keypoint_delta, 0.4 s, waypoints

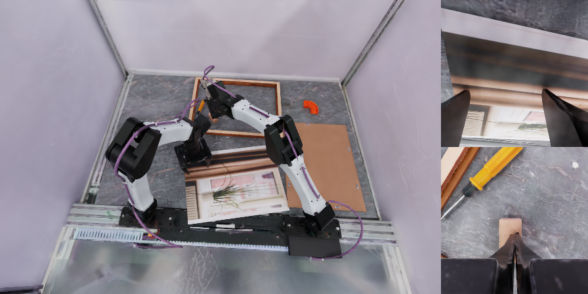R -25 867 655, -33 73 60, 87 -1 49, 0. L -89 895 391, 0 100 -2, 93 1 36, 80. Camera 910, 1 88 48, 100 -1 0

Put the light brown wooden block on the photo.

R502511495503507493502507493
